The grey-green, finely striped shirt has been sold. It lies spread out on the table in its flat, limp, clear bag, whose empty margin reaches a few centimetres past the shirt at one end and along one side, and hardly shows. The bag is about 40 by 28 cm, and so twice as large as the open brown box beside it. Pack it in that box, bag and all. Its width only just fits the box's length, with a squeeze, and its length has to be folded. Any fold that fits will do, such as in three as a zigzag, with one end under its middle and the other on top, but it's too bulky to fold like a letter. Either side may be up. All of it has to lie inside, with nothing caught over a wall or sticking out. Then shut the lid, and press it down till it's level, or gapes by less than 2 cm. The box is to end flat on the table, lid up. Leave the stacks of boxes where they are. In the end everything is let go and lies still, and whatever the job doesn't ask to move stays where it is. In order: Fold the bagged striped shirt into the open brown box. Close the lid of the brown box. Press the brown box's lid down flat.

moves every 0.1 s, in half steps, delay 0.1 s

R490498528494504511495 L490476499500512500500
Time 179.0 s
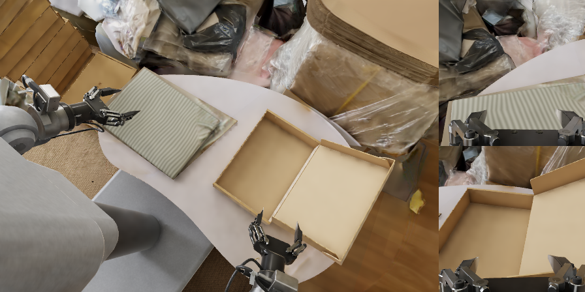C573 R544676258528562573593502463088e478583139 L441676338559561552567498426088e332594245

R480496557489510519495 L479450499501522498500
R481482565495506515500 L475450506502520501500
R481482565494506517493 L475450504502520501500
R479490565490510522494 L474444501503524499500
R482482564495508515495 L476450507503520499500
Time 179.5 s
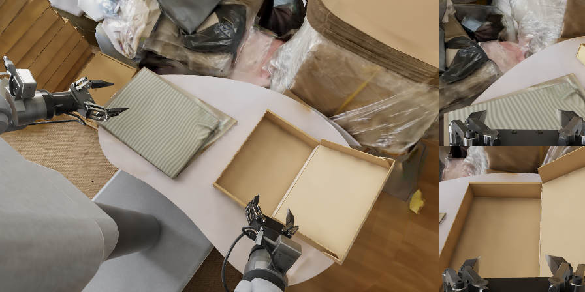C573 R540677268523573565589512455081e482592143 L437666337568561541554496416088e323585251

R480488563494508517493e544546539 L475450504502520501500
R475494565489510524494e628514533 L474440501502524501500
R482490557493506514500 L477452505502520501500
R474500548488504515493 L475450504502520501500
R460510554487510525494e613510559 L472440501503526499500
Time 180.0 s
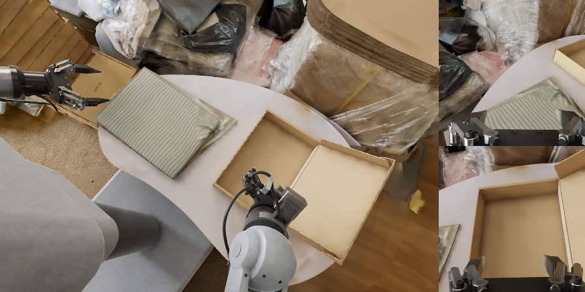C573 R534675282515581557581523446072e498600153 L432653337575560527537496407088e315572259

R481500542491504514495 L476452507504520499500
R474510537496504505495 L478460507502516501500
R460522541495506502500e509540548 L477454500500520500500
R450522546497506503500e517534548 L475454506504520501500
R455526537498504499500 L474456508504520501500
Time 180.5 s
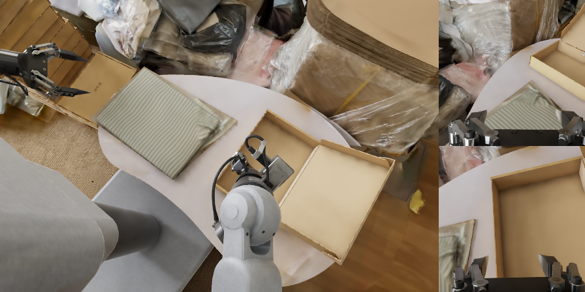C573 R526678292510586551575527440065e511606164 L428642337580558513520495402088e312562262

R444536531499504497500 L475452506502520501500
R441538528497506497500e495530538 L474452508502520501500
R440538525496506499500e507524541 L474452508503520499500
R443540522497504497500 L474450508503520499500
R442542520 L474454508502520501500
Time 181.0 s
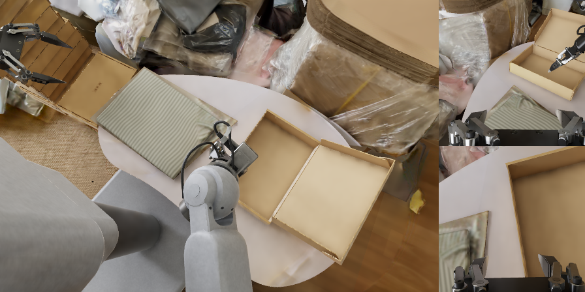C573 R513687301515586548572523435065e510614175 L422628336582558497499496400088e310557267

R442542520498504499494e481528536 L475452506502520501500
R446542521497506497494e483528541 L475452506502520501500
R448538522497504497500 L478456509503518499500
R464526513 L486472510503512499500
R476522508499502497500 L487476506502510501500
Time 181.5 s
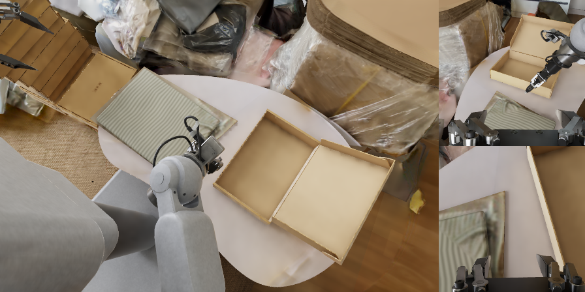C573 R499696306519587546570521432059e503622183 L417617336580557483481496402088e309555272

R478520509 L489474502500510500500
R471520509498502499500 L489476507503508499500
R480516508 L490482505503506499500e497476516
R483512507 L492484504500506500500e496470518
R488512504498502499500 L492490504499506502500
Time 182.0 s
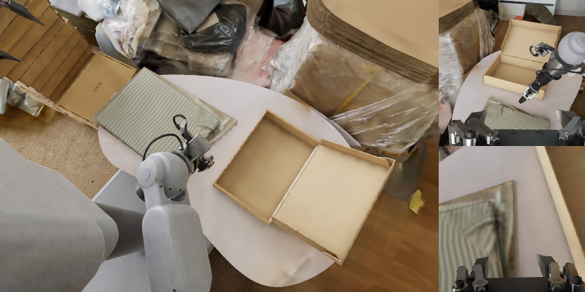C573 R494700308521587545569519431059e499625187 L415612336579556477474497404088e309553275

R488510504 L493492502
R487508506e498504512 L495490502502504501500
R490508505501502498500e499504508 L495490502e498476512
R490508505 L495490502500504500500e499470515
R490506503 L493496502
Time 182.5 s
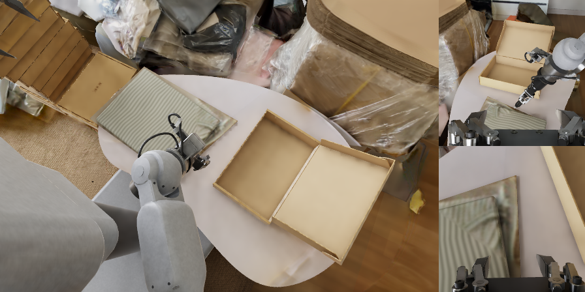C573 R491702309522587544569518430059e497626189 L414609336578557474470497405088e309550278

L497498503
hold
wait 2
R500514500
R500526500
R499528497
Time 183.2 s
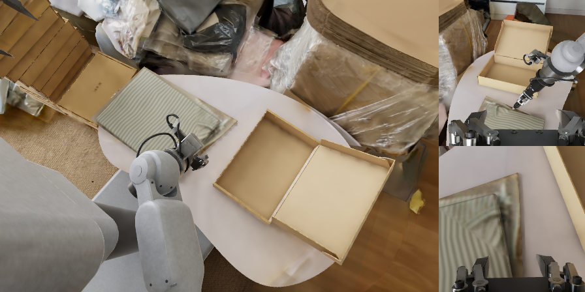C573 R491704309522587544568518429059e497626190 L413609337578557473469497405088e308548279

R500522500
R500518500
R500516500
R498514499
R497514501
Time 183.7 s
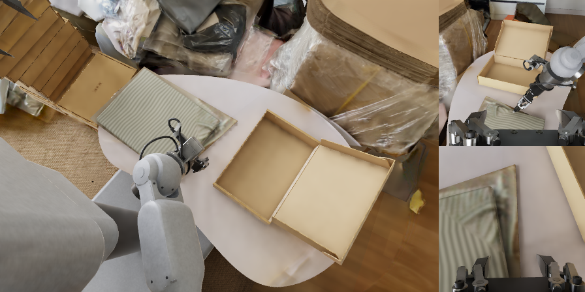C573 R491709309522587544568518429059e496626190 L413609337578557473469497405088e308548279

R499514502
R500510500
R500504500500500500460
R499500502500500500460
R500500500500500500460
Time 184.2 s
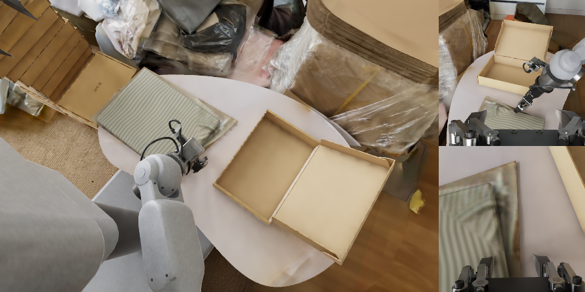C573 R490711309522587544568519429040e496627191 L413609337578557473469497405088e308548279

R501502496498500499469
R499504496499500502480
R499502497499500502491
R499502497500500500491
R499502497498500499491
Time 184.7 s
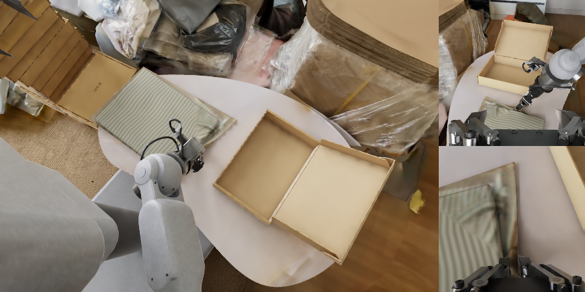C573 R490711310522587544568519429010e496627191 L413609337578557473469497405088e308548279

hold
hold
hold
hold
R495460509513498498491
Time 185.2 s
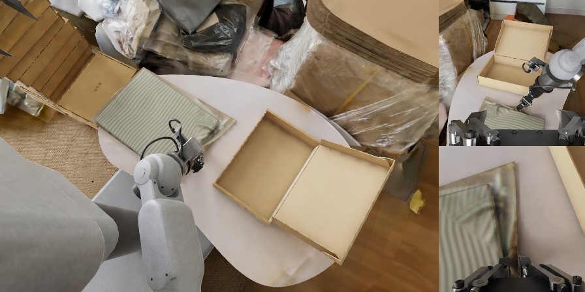C573 R490711309522587544568518429010e496626190 L413609337578557473469497405088e308548279

R490422518524494498491
R481406523532492505491
R477410528533492514491
R478418526534492518491
R477420528534492518491e514472454
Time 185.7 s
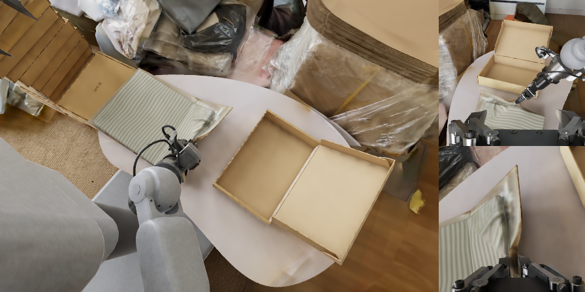C573 R486695314514576563570537439010e501622182 L413609337578557473469497405088e308548279

R480422527533494520491e510474459
R480422527533494520491
R486426527531494521491
R486432527529494525491
R491434526529496527491
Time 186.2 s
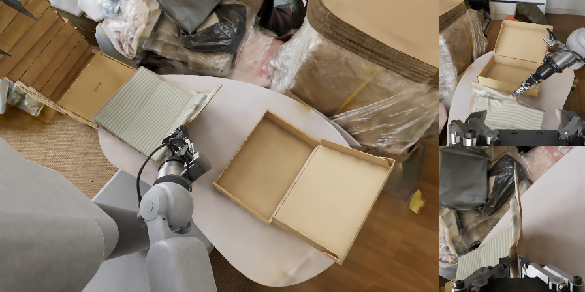C573 R479677321496557582563565458010e505615173 L413609337578557473469497405088e308548279

R491436525527496526491
R492436523527496526491
R494436523527496525491e493498491
R501438522527498526491e489500494
R503436522526500528491
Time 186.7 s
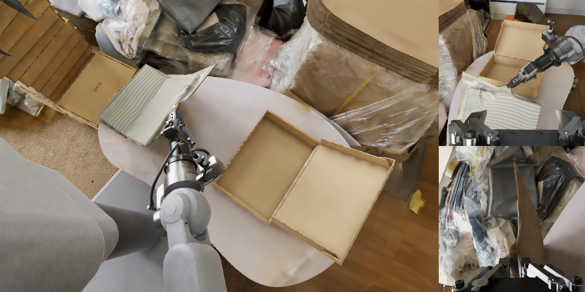C573 R475661327480532593544587479010e507613170 L413609337578557473469497405088e309548279

R510434520524500528491
R512432519524500530491
R522430516523502531491
R527430514525502532491
R538422507522502527491
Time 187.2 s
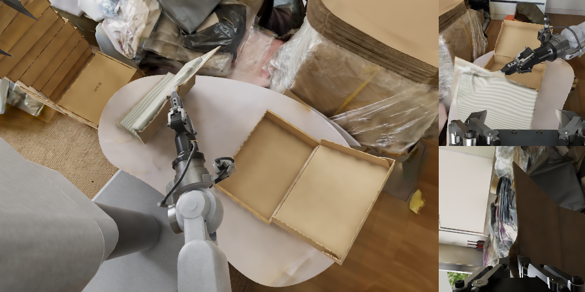C573 R477644331475506597517598498010e506613170 L413609337578557473469497405088e309548279

R550414503517502523491
R566402494516502521491
R572400487515502518491e512480479
R581410476512502515491e514472473
R584416466512502513491
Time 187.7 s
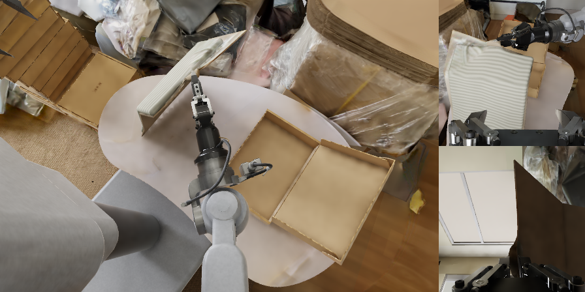C573 R490627330477490597498600510010e508611168 L413609337578557473469497405088e309548279

R577438462510502508491
R562454463505500504491
R555464464504500501491
R536472477
R537478475504500501491
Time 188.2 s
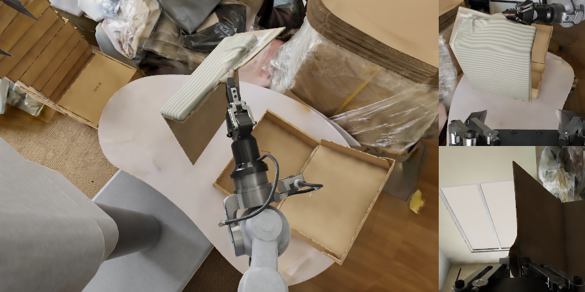C573 R509613321479483596490598515010e515600160 L413609337578557473469497405088e308548279

R548476466
R563474461504502501491
R539480474
R539488474
R549484464504500501491e536448489
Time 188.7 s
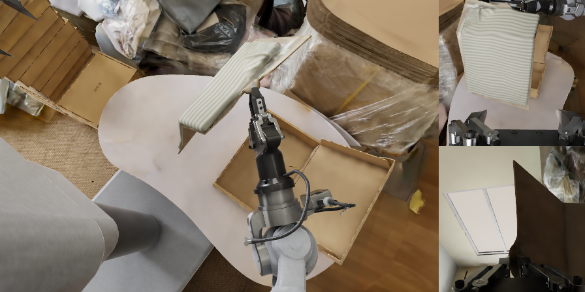C573 R520609313480481596488598517010e519591156 L413609337578557473469497405088e308548279

R560484462e542440489
R556492461
R557492459502500501491
R545494469
R544498471e537452504
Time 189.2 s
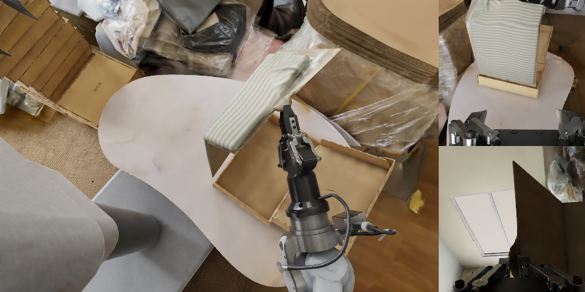C573 R534608303480479596486597518010e526580153 L413609337578557473469497405088e308548279

R545496467e542444508
R545502469
R523500483
R521496488e524472511
R520492486504498501491e530466513
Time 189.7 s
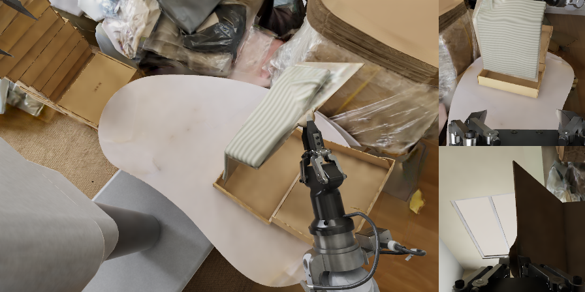C573 R543608297481479596486597518010e531571154 L413609337578557473469497405088e308548279

R522496486
R517498489
R513494492
R511494493e519474511
R509494493e523470512
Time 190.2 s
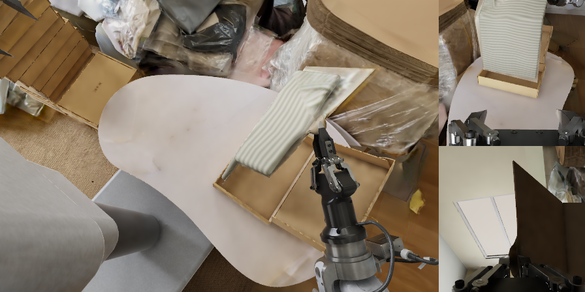C573 R547609293480478596485597519010e535567156 L413609337578557473469497405088e308548279

R511496493
R511494493
R506492496
R500492500
R499492502e507490505
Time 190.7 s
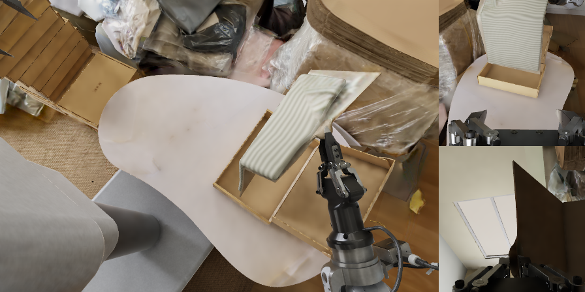C573 R550609292480479596486597519010e538563157 L413609337578557473469497405088e308548279

R499492502e507490505
R499492502
R499492502
R497494501
R497496501
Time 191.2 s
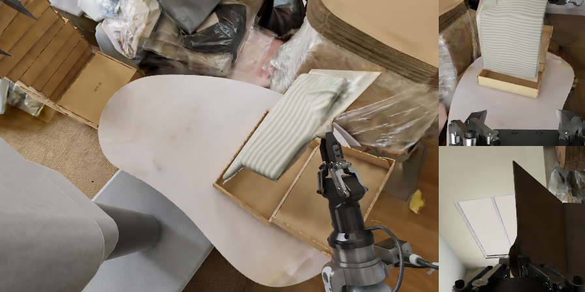C573 R550608292480478596486597519010e539562158 L413609337578557473469497405088e308548279

hold
hold
hold
hold
hold
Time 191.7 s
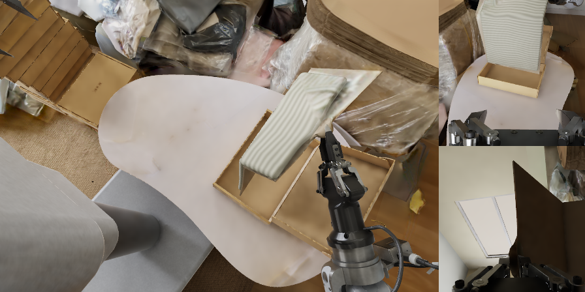C573 R550608292480478595486597519010e539562158 L413609337578557473469497405088e308548279

hold
hold
hold
hold
hold
